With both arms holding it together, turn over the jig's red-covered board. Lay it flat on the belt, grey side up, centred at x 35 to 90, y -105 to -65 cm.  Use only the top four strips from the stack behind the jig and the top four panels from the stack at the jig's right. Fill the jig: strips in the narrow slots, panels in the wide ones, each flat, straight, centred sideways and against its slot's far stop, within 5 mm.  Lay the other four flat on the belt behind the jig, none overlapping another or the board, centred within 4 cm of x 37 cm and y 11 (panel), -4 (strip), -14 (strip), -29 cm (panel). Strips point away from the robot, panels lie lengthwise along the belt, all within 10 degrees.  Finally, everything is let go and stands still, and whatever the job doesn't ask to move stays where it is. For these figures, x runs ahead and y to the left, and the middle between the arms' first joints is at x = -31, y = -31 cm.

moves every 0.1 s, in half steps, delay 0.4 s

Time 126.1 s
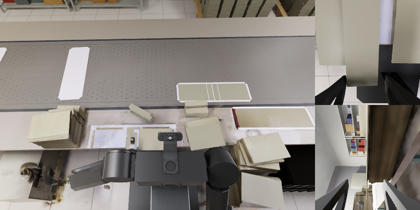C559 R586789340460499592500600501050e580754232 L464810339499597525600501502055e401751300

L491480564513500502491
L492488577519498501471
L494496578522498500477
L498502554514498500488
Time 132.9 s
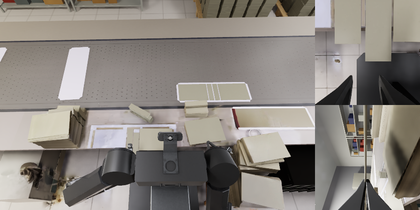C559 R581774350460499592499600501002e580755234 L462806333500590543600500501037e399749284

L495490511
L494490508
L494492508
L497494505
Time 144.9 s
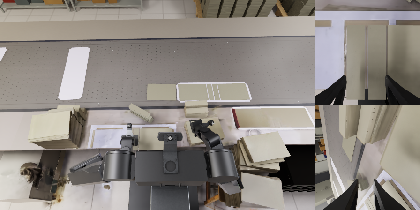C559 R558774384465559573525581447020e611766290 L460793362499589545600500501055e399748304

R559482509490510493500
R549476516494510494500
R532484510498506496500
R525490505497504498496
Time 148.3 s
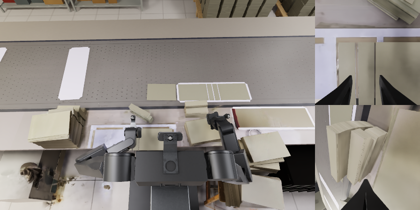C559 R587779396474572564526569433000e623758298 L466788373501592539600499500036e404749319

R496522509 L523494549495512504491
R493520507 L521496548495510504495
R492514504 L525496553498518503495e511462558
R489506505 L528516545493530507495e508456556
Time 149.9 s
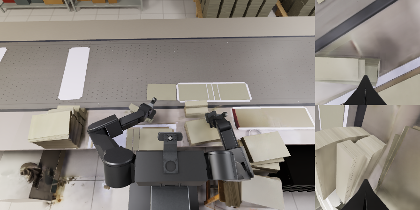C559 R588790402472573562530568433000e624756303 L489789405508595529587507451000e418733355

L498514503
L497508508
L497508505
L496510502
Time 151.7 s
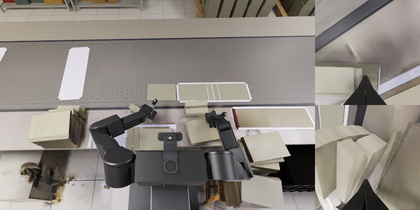C559 R587790402471573562529569433000e624756303 L490795406508596528586508450000e421734356

R507496464 L500502500
R509494443
R512488438 L500502500500502500514
R515490438 L500502500500502500514
R519492436 L500500500500500500528
R520492434 L499500502500500500517
R519478440 L500500500500500500524
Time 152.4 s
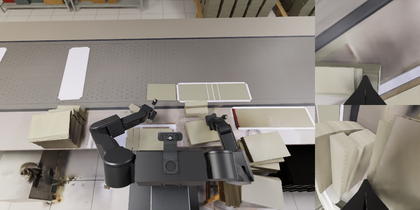C559 R587790396471572563529569434000e624757297 L490796406508596528586508449001e421734356

R516464448 L500500500500500500516
R507452447508502498514 L500500500500500500524
R498446438516504501508e481498413 L500500500500500500517
R490466447511502502507e478502429 L500500500500500500510
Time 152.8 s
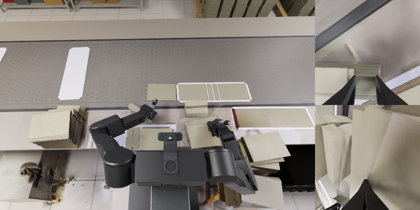C559 R589789385471572563528569434000e625755286 L490796406508596528586508449031e421734356

R484474448514504504508
R485468444518506505510
R489480430512508503507
R492480430513506506513 L500496500
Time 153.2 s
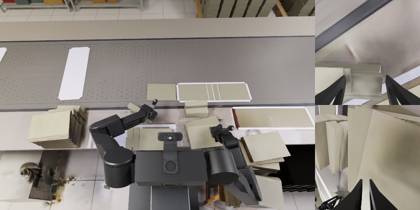C559 R591784374472571565527571435009e625753273 L490796406508596528586508449057e421734356

R506468434518508505513 L500492500
R512476431511508502508 L500490500
R512482431509508504515 L494480506501504498493
R521468437515506503514e450454406 L489470509502508497493
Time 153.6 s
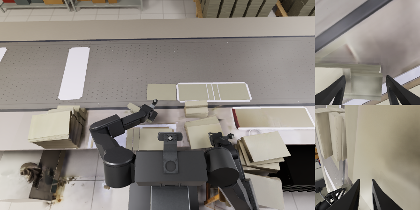C559 R587780364472563573521578441019e618752257 L490796406508596528586508449058e421734356

R522474435511508502508 L484466513504508498500
R520480438509510501509 L452464533508516496500
R517474446512506501508 L435464543508528491500
R514486461504504501505 L407466556508526491500
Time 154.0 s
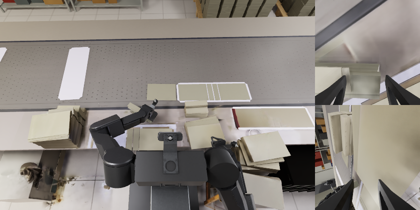C559 R590776353473553581516585449038e611745239 L491795405509596526584506447053e420733356

R509496482 L398470562507524493500
R504494501 L405472559509524494505
R503492502 L410474558510526492505
R503492502 L419478552507526493500
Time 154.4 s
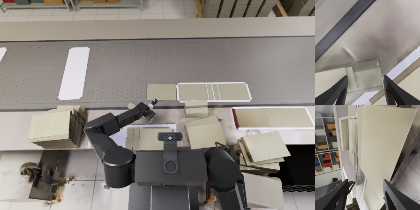C559 R593772342476547585512588455049e602738226 L488792406521595523571501430050e414728355

R503492502 L420484547505524496500
R503492502 L434490537504528498500
R501494503 L440496532504530501500
R499494502 L447498532503530499500
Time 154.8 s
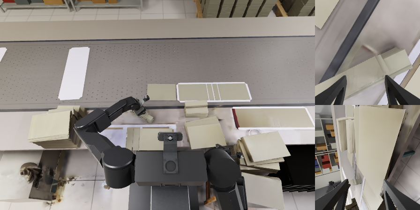C559 R593773340477548585512588454050e601736224 L476788414535591520551499414055e406719353

R497496501 L460496534503530499500
R497496501 L469494535504532498500
L472492532502532497500
L466492533502530497500
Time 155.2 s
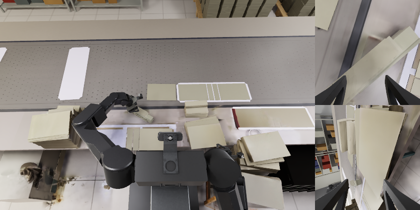C559 R594773340478548585512588454050e601736224 L466787417544589511528497404055e407713356

L469490532502530497500
L483488525501516498500
L486488522503516502500
L484492513502522497500
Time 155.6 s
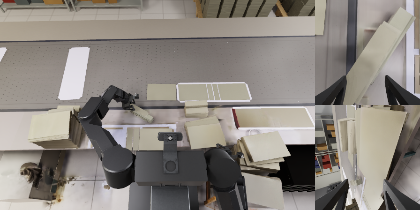C559 R594772340477547585512588454050e601736224 L462787420549587500504497400055e413709363

Re512494501 L477496516503522502500
Re512494501 L486492517504514505500
L487492513503512502500
L481494514503518499500
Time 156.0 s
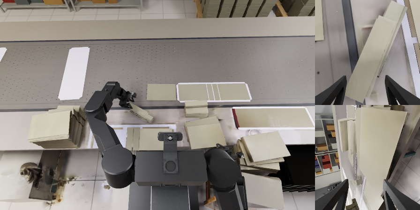C559 R594772341477547585512588454050e601736224 L458787423553584490484498401055e422704370

L478494514503520502500
L484494516504514505500
L491490513503506502500
L491492511
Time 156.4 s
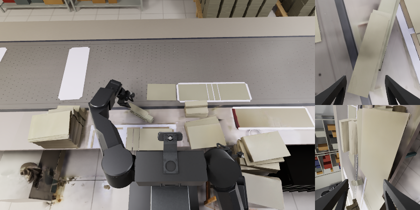C559 R594771341478546586512589455050e602735224 L456787424553584484472499404055e429701374

L492490509
L494490508
L494492508
L496492507
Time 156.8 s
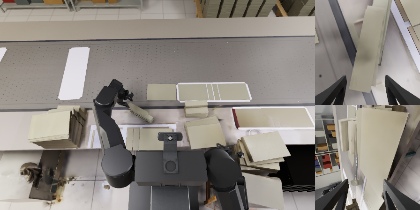C559 R594772341477547585512588455050e602735224 L455787425551583480465499406055e434701376

L498496503
hold
hold
hold
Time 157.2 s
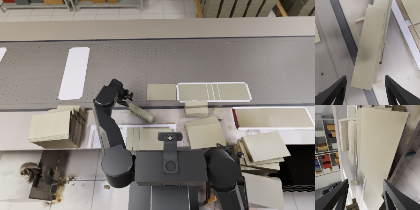C559 R594772341477547585512588455050e602735224 L454786426551584481465500406055e434700376

hold
R497508501508500503500 L504500498499496502500
R494516501516498506500 L509500494499490504500
R496544495520500509500 L528496490500476500494
R498564492525504512500 L538494482499468497494
R497576491528506516500 L534500475498464499491
R497574498528504516500 L533508469497464501495
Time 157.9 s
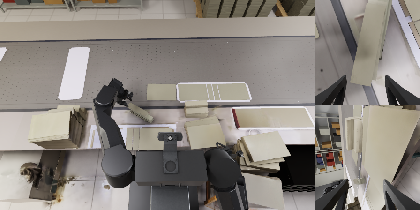C559 R592769342475540588513592462050e601736224 L453787426547586482467499406055e432700376

R497574501526504515500 L538506468498464499491
R497572501524504514500 L535500473500464500494
R499570502513506513500 L529502471499466502491
R501568503502506508500 L531502468498466503495
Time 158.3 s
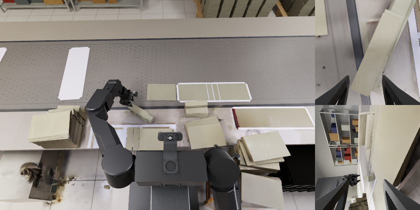C559 R590775341470517594508599485050e593741224 L459786425544589494490498401045e422704370

R499542509501504506500 L537500467499468504492
R497526522498504506500 L542498463501470503495
R492512533 L543496464499468502491
R490506539 L542496463498468503494
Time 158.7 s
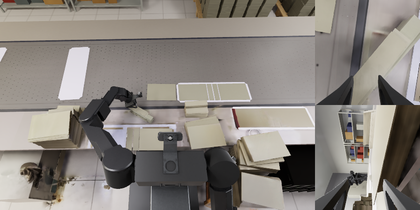C559 R589785341469500595503600501050e588750230 L466787422541591507519499402033e412714360

R492502538 L542496466498468503491
R492502530 L542496466499466502495
R493502517 L547498466499466502492
R495502511 L554500466499470502495
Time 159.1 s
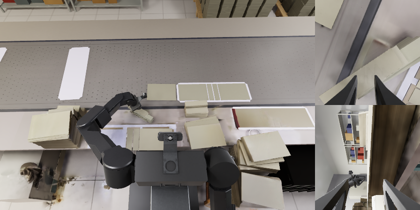C559 R589788345470500595501600500050e587753233 L472788418531594517545502411022e408720355

R496502507502500501460 L563498467499472502494
R496502507502500501460 L562496469499470502500
R497504508502502501465e484510506 L553506471500474500494
R497504508502502501485e484510506 L547518474498480499500
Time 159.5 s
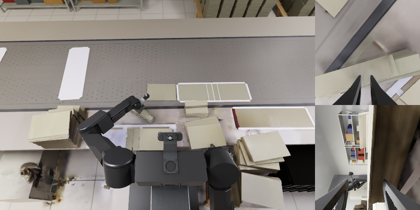C559 R589788348470500595500600500050e587755236 L476788415519595524569505427011e409725352

R498504506 L533534476497488498500
L523542484
R501498498 L509540487
R501490498 L499534490
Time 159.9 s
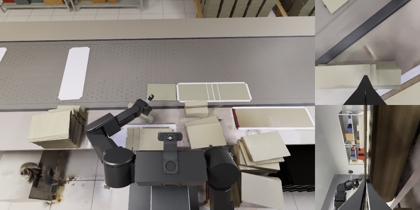C559 R588788349470500595500600500002e587755236 L483788412510595528582509443000e415732353

R499468502 L500520493
R496450502 L504512491
R492446502 L507510490e503496507
R493450500 L507510490e503494507
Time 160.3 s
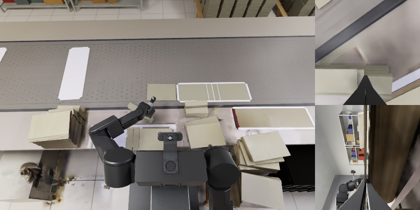C559 R587789349470499595499600501002e586756236 L487793409509595528585507448000e419736353

R494456501 L506506492
R493454500
R493458500
R496464499
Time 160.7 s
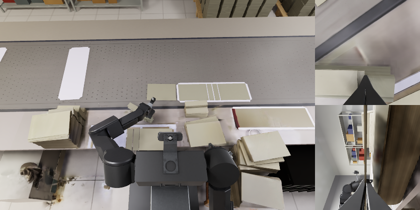C559 R587784350470500596498600500002e586755235 L487795409509596528585508447000e419736353

R497468498
R497472498
R497474498
R497472498
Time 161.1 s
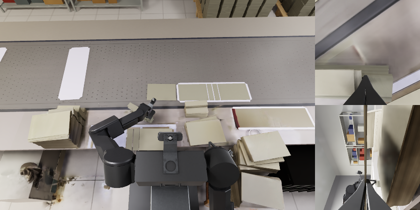C559 R585779351470499596498600500002e586754234 L487796408509596527584507447000e419736354

R497472498
R499476497 Le500490507
R499482497 Le500490507
R501486496 L494500501
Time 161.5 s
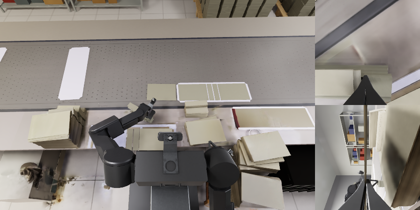C559 R585777351470499596498600500002e586754233 L488796408509596527585507447000e419736354

R499488497 L494504498
R499488497 L497504498
R499488497 L497504498
R501490498 L497504498
